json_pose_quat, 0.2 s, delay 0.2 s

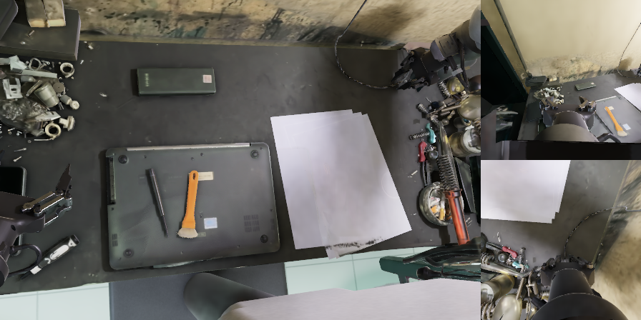R 496 -460 16, 0 0 -100, 94 33 0, 25. L 290 332 230, 77 -22 -60, -27 -96 0, 89. Camera 154 201 846, 19 -26 -95, -10 -96 25
{"right": {"position": [0.496, -0.460, 0.016], "rotation": [0.000, 0.579, 0.816, -0.002], "gripper": 0.025}, "left": {"position": [0.290, 0.332, 0.230], "rotation": [0.061, 0.885, -0.123, 0.445], "gripper": 0.089}}

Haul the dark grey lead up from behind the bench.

{"right": {"position": [0.497, -0.459, 0.007], "rotation": [0.000, 0.580, 0.815, 0.000]}}
